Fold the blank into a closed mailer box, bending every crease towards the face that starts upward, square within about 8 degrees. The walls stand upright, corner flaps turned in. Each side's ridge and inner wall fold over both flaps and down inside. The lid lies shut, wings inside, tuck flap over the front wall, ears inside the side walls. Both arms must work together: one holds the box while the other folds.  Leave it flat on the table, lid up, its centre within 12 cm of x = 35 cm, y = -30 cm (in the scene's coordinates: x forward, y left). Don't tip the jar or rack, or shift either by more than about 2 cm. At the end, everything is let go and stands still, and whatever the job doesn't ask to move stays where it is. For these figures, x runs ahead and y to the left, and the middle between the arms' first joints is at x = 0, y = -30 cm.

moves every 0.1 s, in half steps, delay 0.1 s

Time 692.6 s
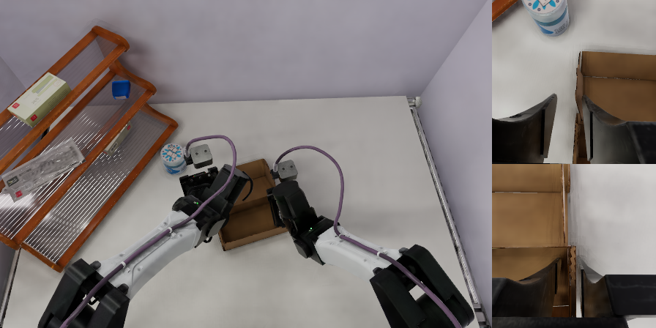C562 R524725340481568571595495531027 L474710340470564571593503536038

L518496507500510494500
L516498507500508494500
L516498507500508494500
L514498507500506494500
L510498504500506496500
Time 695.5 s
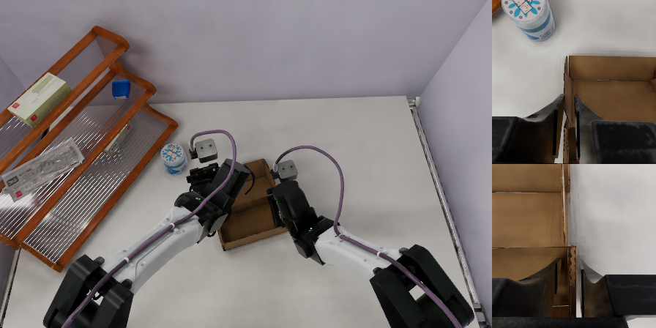C562 R524725340481568571595495531027 L478709343476564573595500532016

L506504494498500502495
L506504494498498502495
L504504494498498502495
L504506494
L502506492
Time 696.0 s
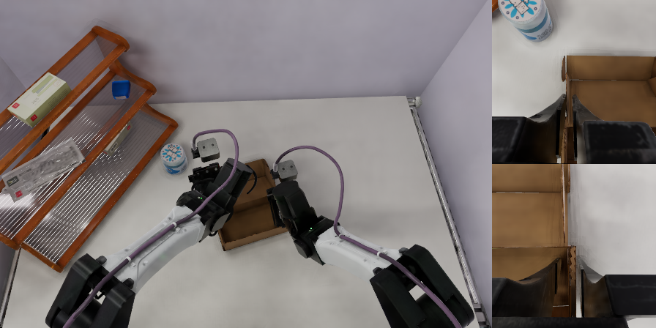C562 R524725340481568571595495531027 L479709343476564573595500531011

L500506494
L500504494
L500504494
L500502494
L498502496
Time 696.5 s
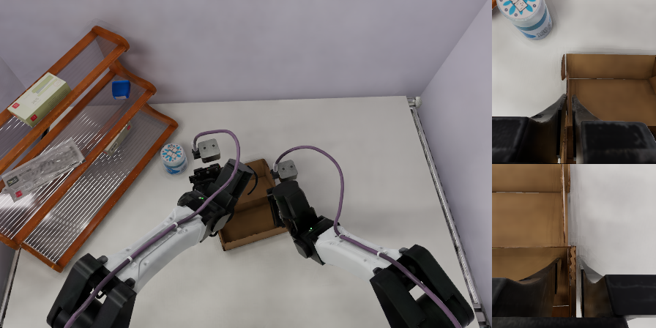C562 R524725340481568571595495531027 L480710343476565572595500531009

hold
L496498502
hold
hold
hold
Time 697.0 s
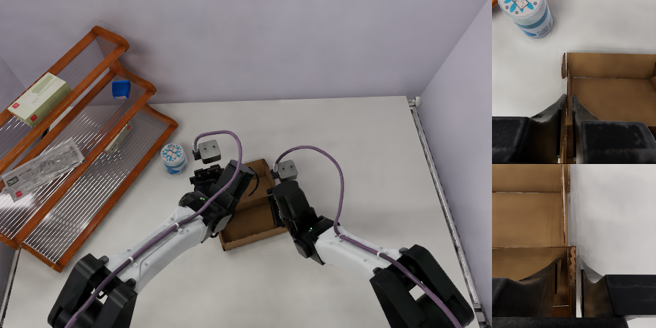C562 R524725340481568571595495531027 L480710342475565572595501532009

hold
hold
L500500500
L502500502
hold
L504500502
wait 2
L504500498
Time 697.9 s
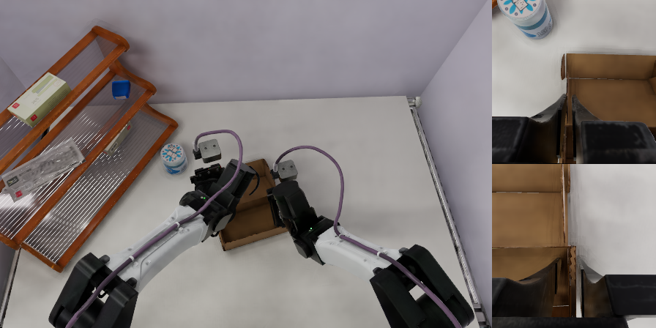C562 R524725340481568571595495531027 L480710343475565572595501532009

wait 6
L500500500
L498500500
hold
L496500500
L496500500500500502505
L496500500500500502505
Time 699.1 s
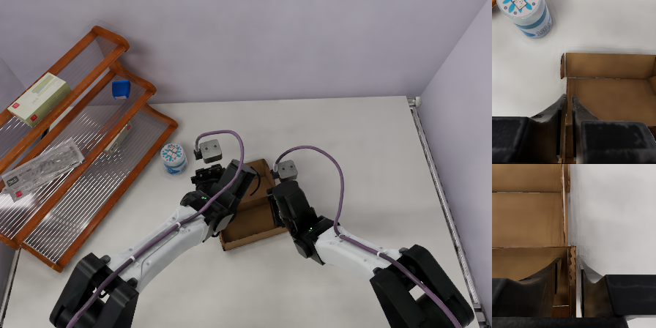C562 R524725340481568571595495531027 L480710343475565572595501532010

L494500500500500502508
L494502498
L492502498500500502507
L492502498
L492502498500500500507
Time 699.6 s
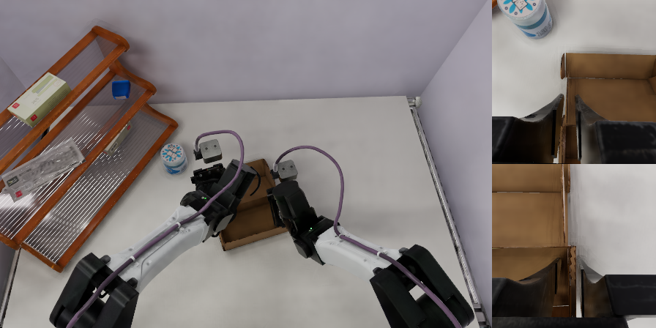C562 R524725340481568571595495531027 L480710343475565572595501532020

L490502496
L492502496
L494502496
L494502496
L494502496
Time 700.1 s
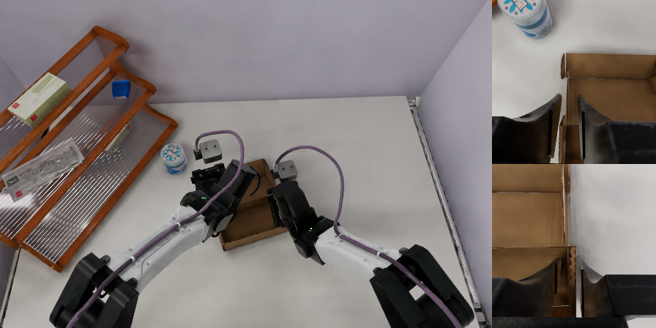C562 R524725340481568571595495531027 L480710343475565572595501532025

L496500496
L498494498
L500488502
L500488502
L500488502
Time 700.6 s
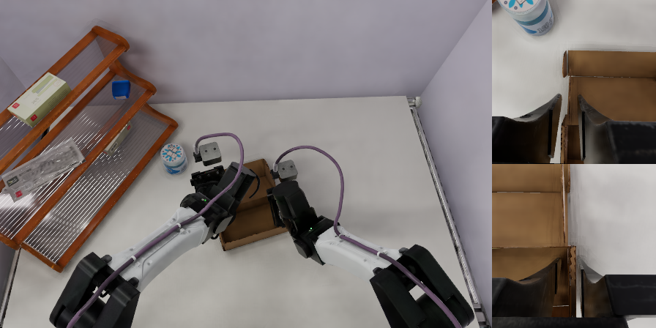C562 R524725340481568571595495531027 L480712342474565571595502532025

L500488502
L500492500
L500496500
hold
hold
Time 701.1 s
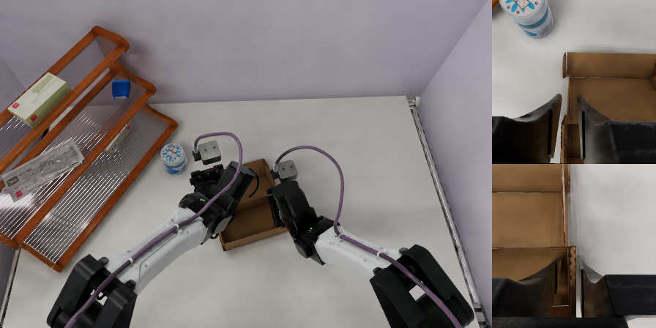C562 R524725340481568571595495531027 L480710342475564572595501532025

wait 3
L498502500498502500505
L498502500498502500505
L496502500500502500508
L496502500500500500505
L496500500500502500508
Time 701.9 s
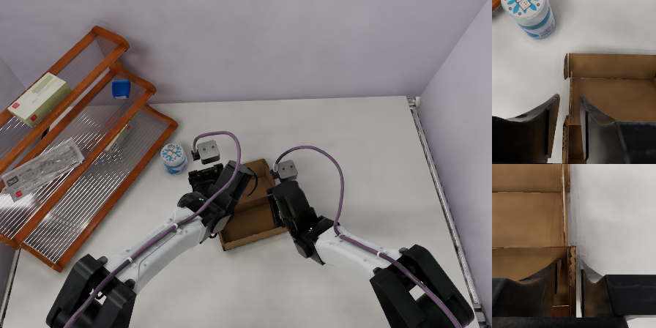C562 R524725340481568571595495531027 L479710342475565572595501532032

L498496502500500498505
L493502512496500498500
L493508522492502496500
L493512530490502496500
L496516538488502495500
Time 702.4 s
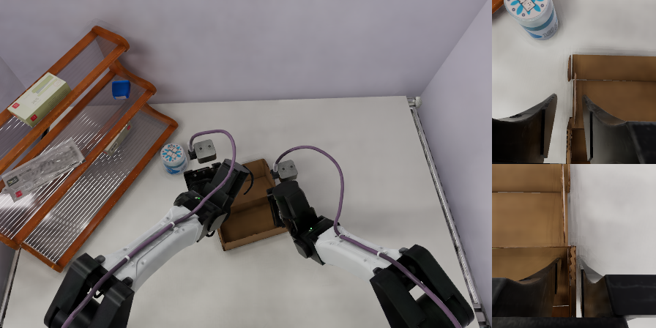C562 R524725340481568571595495531027 L476710343475566571595501533038

L500524538484504495500
L503540532480504497500
L501544518480504499500
L501544512482504501500
L506542508486504501500
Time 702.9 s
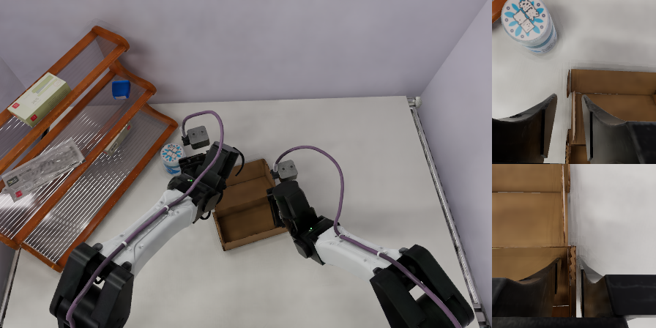C562 R524725340481568571595495531027 L474711350477569568594498533038

L507540512488504501500
L505540514488504499500
L503538512490502500500
L503536512490502500500
L505536514490502502500
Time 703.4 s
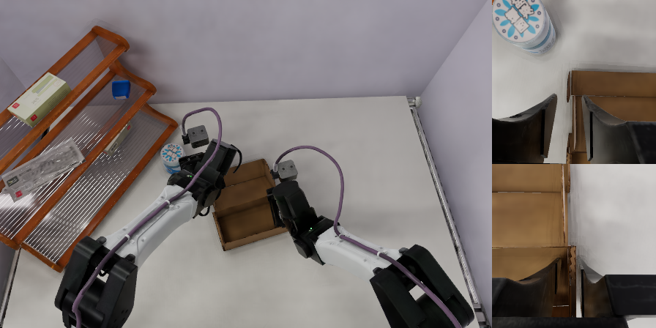C562 R524725340481568571595495531027 L474714351478572566595499532038

L507534514490502502500
L506532510492502502500
L504528504492502502500
L504526502492502502500
L506526502492502502500
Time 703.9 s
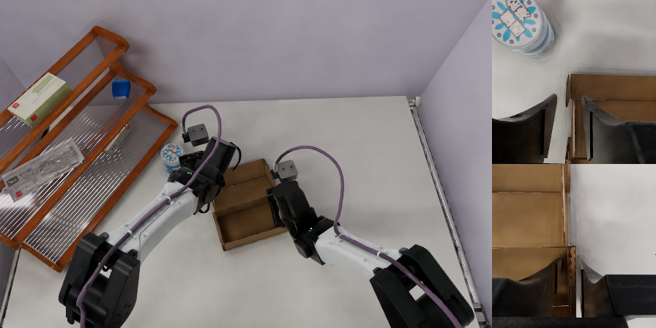C562 R524725340481568571595495531027 L474715353478573565595499532038

L506526502494502502500
L504524502494502502500
L502516500
L502504500
L502496502
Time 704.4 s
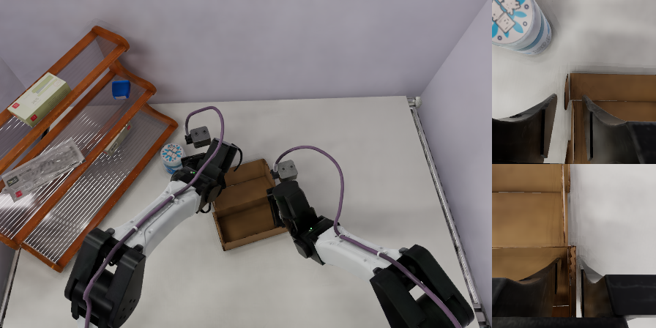C562 R524725340481568571595495531027 L474719353478575563595501531038

L502494502
L500496502
L500496502
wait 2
L500496500500500500491
L502496502500500498491
L502496502500500498491
hold
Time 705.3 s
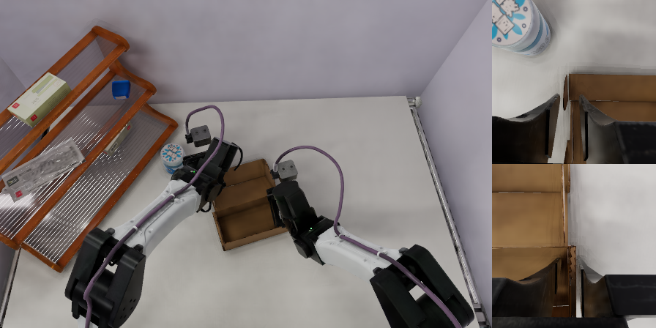C562 R524725340481568571595495531027 L475718353479575563595501531029

L502500500
hold
L502500500500500500495
L504502500500500500495
L504502500500500500494
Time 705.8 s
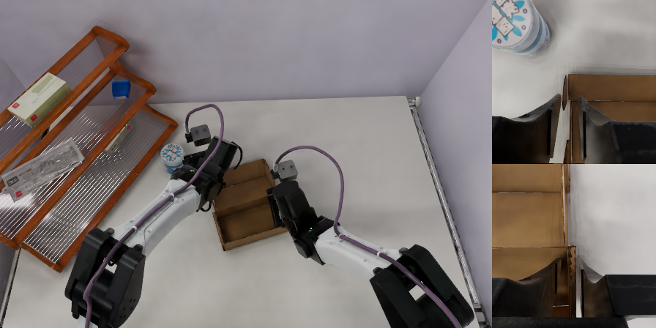C562 R524725340481568571595495531027 L475718353479575563595500531025

L504502500
L504504500
L502504498
L502504498
L502504498
L502504498
L500504498
hold
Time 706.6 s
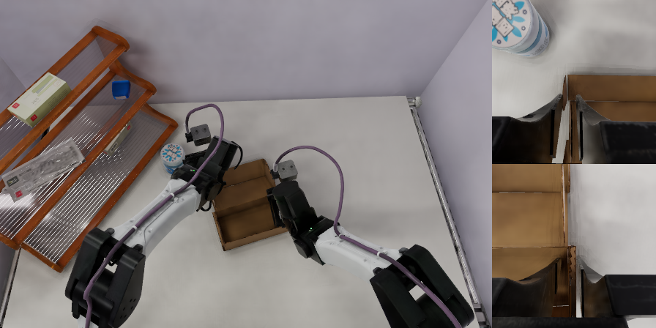C562 R524725340481568571595495531027 L475718354479575563595500531021

hold
hold
L500502500
hold
L500502500
L502500500
hold
hold
hold
L502498502
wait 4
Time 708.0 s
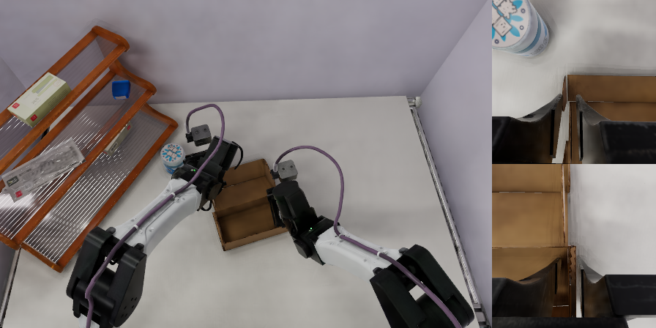C562 R524725340481568571595495531027 L475718354479575563595501531021

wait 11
L498500500
L496500500
L496500500
L496500500
L494500498500500500506
L494500498500500500506
L492500498500500500509
L492500498500500500505
L492500496500500500507
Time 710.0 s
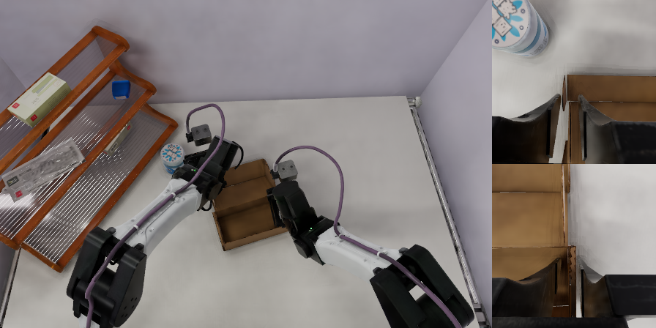C562 R524725340481568571595495531027 L475718354479575563595501531029

L492500496
L492500496
L492500496
L494500496
L494500494
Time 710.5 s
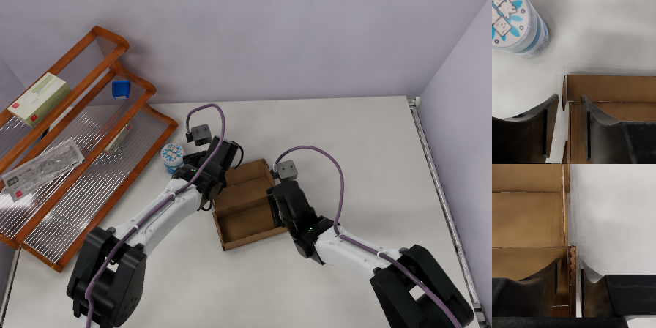C562 R524725340481568571595495531027 L475718354479575563595501531034

L494498496
L496494500
L500486504
L500484506
L500484504
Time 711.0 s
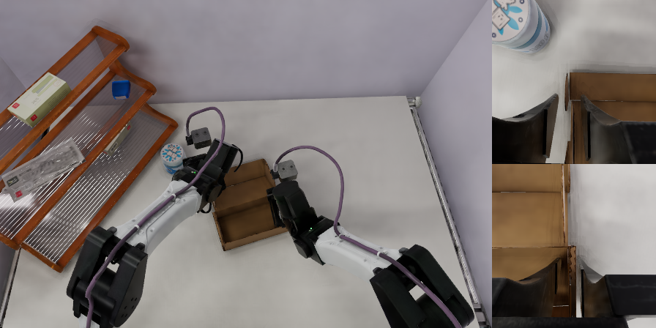C562 R524725340481568571595495531027 L474720353478576562595502531034

L500486504
L500490502
L500496500
hold
hold
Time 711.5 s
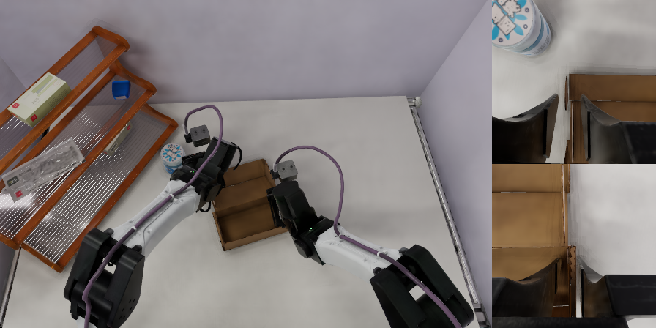C562 R524725340481568571595495531027 L474718353479575563595500531034

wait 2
L502502500500500500496
L504502500
L506502500500500500491
L508502502500500500494
L508502502500500500495
L508502502
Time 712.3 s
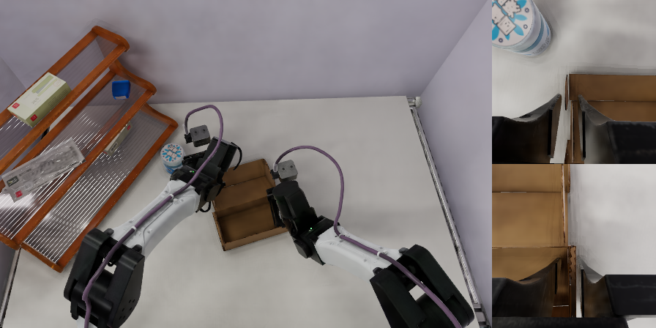C562 R524725340481568571595495531027 L474718353479575563595500531025

L510502502
L510502502
L510502502
L508502504
L508502504500500500495
L506506502498500500495
L506512498496500502495
L504516496
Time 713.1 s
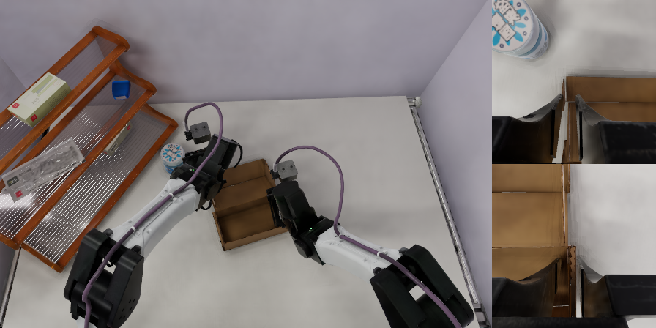C562 R524725340481568571595495531027 L475716355480574565595499531020

L504518494
L502524494
L500526492494500504500
L500526494494498502500
L498526494
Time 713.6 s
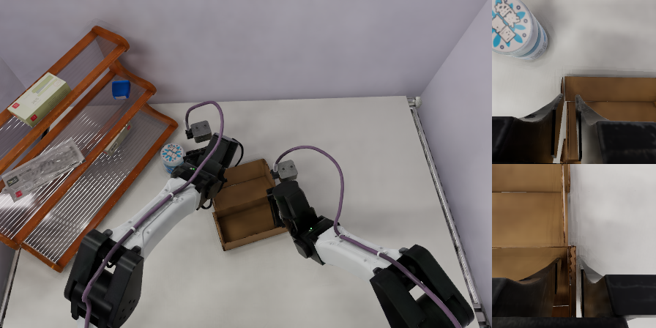C562 R524725340481568571595495531027 L476715355480574565595499531019

L500524494
L498514494
L498508494
L498508494498500500507
L496508494498500502507
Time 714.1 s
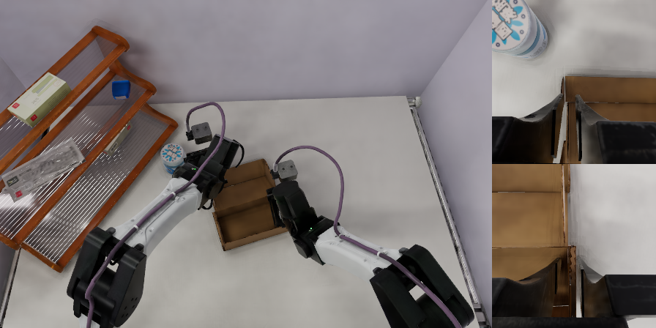C562 R524725340481568571595495531027 L476717355479574564595500532019

L494508494498500502509
L492508492
L490508492498500502507
L488508491
L486508491498500502507
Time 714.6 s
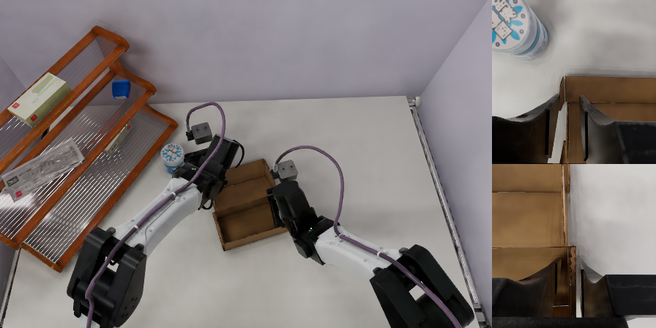C562 R524725340481568571595495531027 L476717355479574564595500532031

L484508489
L484508489
L486506491
L490502494
L490500494
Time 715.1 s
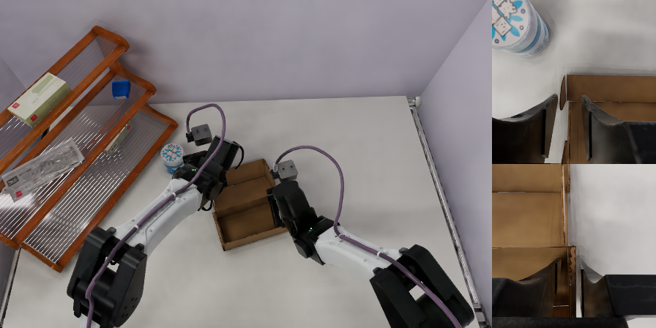C562 R524725340481568571595495531027 L475718354479575563595501532036

L494498496
L496490502
L500482506506502496500
L502480508506502496500
L500482506
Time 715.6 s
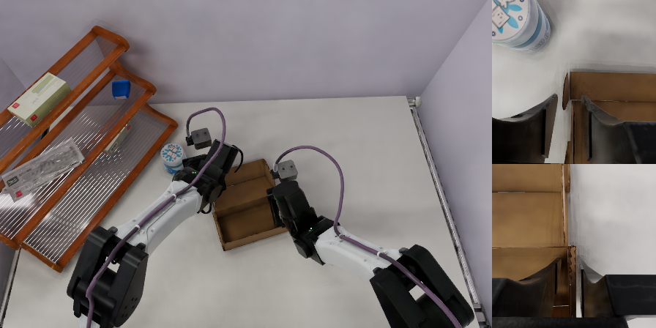C562 R524725340481568571595495531027 L474721352478576562595502531036

L500480506
L500484504
L500492502
hold
L502506498
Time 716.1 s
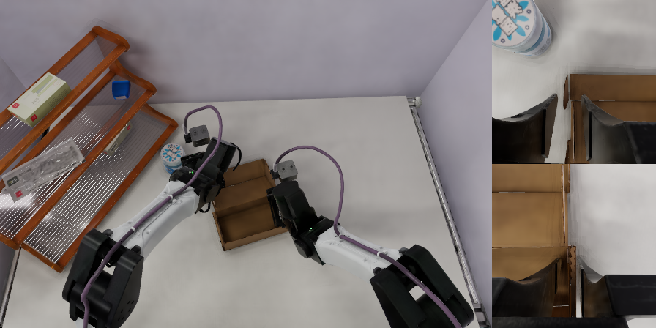C562 R524725340481568571595495531027 L474718353479574564595500531036

L502506498
L500506498
L500506498
L500504498
L500504498
L500504500
L500504500
L500504500
L500504500
L500504500
L500504500
L500504500
L500504500
L502504500498500502494
L504504500498500502494
L506504500498500502489
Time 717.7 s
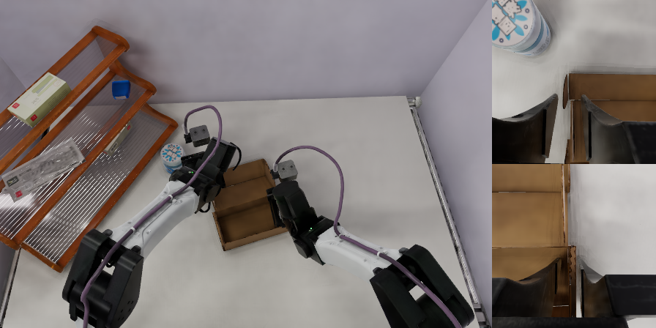C562 R524725340481568571595495531027 L474718353480575564595500531033

L508502504500500500493
L508504504500500500494
L508506504
L510506504
L510506504
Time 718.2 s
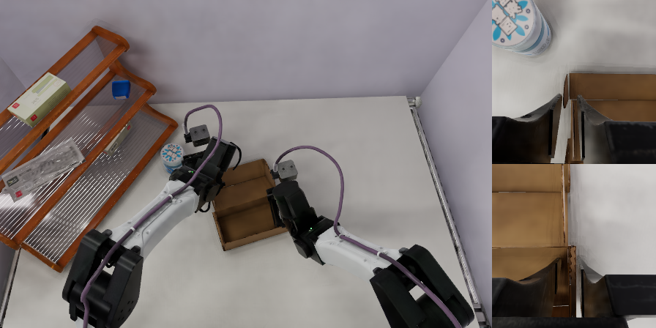C562 R524725340481568571595495531027 L474717353480575563595500531024

L510508504
L508510502
L506510502
L506506500
L508504502500498500495
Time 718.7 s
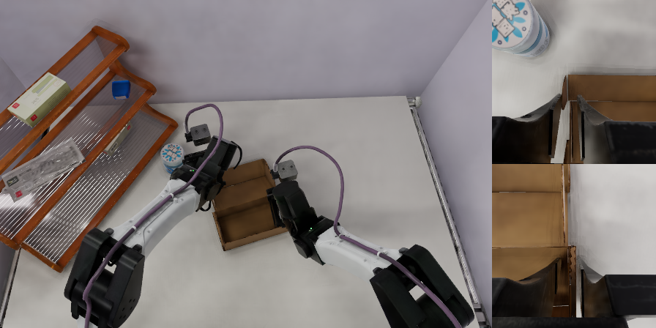C562 R524725340481568571595495531027 L475718354480575563595500531024

L508504502500498500495
L508502500500498500495
L504502500
L504500500
L504500502
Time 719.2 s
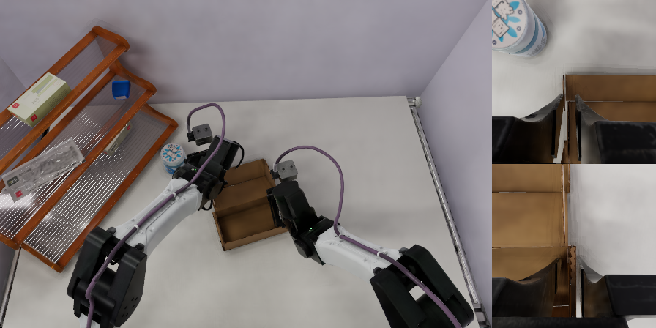C562 R524725340481568571595495531027 L476718354480575563595500530018

hold
hold
hold
hold
hold
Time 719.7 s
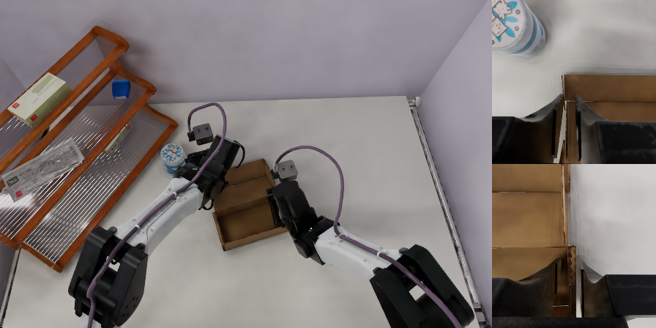C562 R524725340481568571595495531027 L476718354480575563595500531018

hold
hold
hold
hold
hold
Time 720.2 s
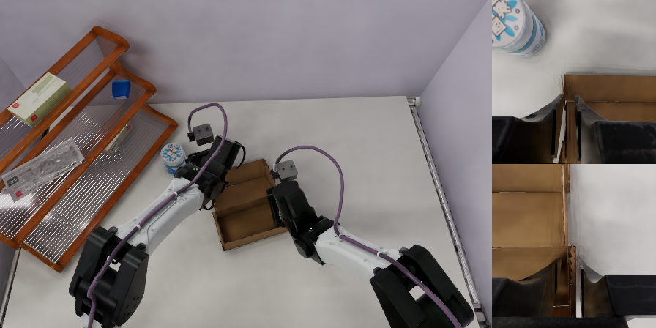C562 R524725340481568571595495531027 L476718354479575563595500531018

hold
hold
L498500500
hold
hold
L498500498
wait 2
L496502498
hold
L496500498
L498502498
L498502498
L496502496500502500504
L498500496
L498498498
L502490502
